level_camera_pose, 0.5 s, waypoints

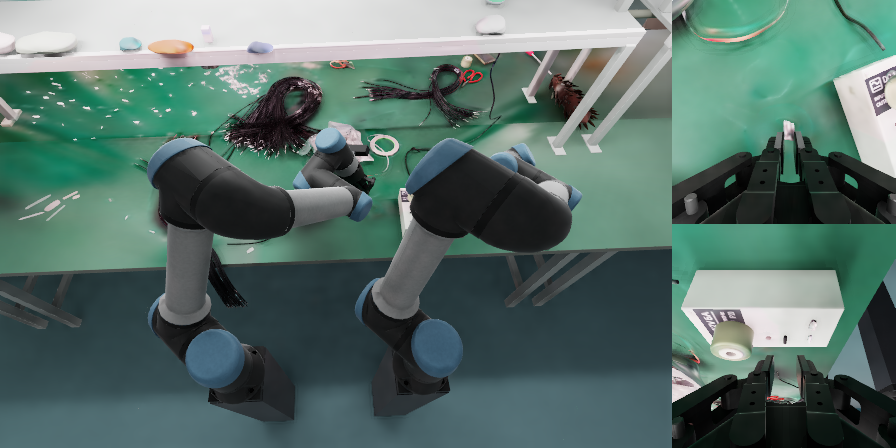R 295 920 662, -71 70 0, 0 0 -100, 22. L 83 953 733, 38 92 11, 88 -32 -36, 9. Camera 1049, -1 85 53, 100 1 0
R574730415429570500500500400022 L521738433538592511588468464009

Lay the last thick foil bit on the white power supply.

R574730415429570500501500400022 L541738428554584508556472422000
